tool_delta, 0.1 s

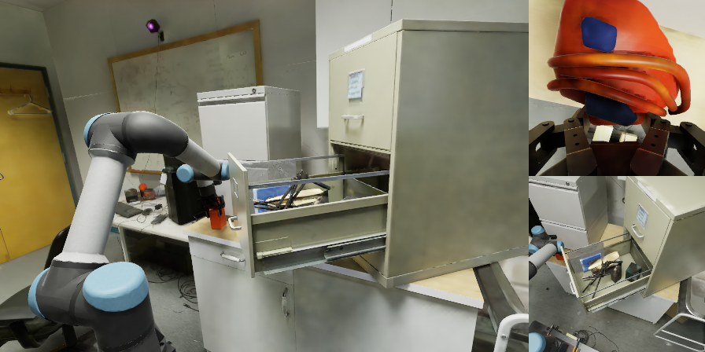R -275 462 1176, 14 99 1, 96 -14 -25, 55. Camera 563, -1 23 97, 100 6 0

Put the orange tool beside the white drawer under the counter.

R498497507501499500461
